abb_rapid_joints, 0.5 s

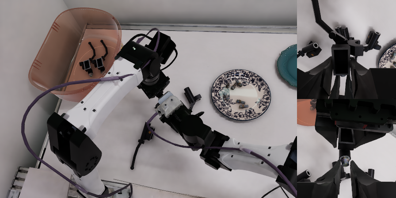R joints 59 103 48 48 22 -9, 309 87 176, 79 60 -12, 61 -76 21, 15. L joints -34 109 103 -73 -17 -70, 347 118 183, 31 17 -94, 63 -77 7, 28. Camera 2 3 876, 40 18 -90, 7 -98 -16
T_ROB_R: MoveAbsJ [59.4,102.5,47.8,47.7,21.7,-9.4], vmax, fine, tool0;
T_ROB_R: g_MoveTo 14.5;
T_ROB_L: MoveAbsJ [-33.6,109.3,103.0,-72.6,-16.7,-69.7], vmax, fine, tool0;
T_ROB_L: g_MoveTo 28.0;

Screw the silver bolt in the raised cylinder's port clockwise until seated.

T_ROB_R: MoveAbsJ [52.0,103.0,42.7,51.8,12.0,64.8], vmax, fine, tool0;
T_ROB_R: g_MoveTo 0.0;
T_ROB_L: MoveAbsJ [-33.2,109.1,102.9,-72.5,-15.6,-68.9], vmax, fine, tool0;
T_ROB_L: g_MoveTo 0.0;
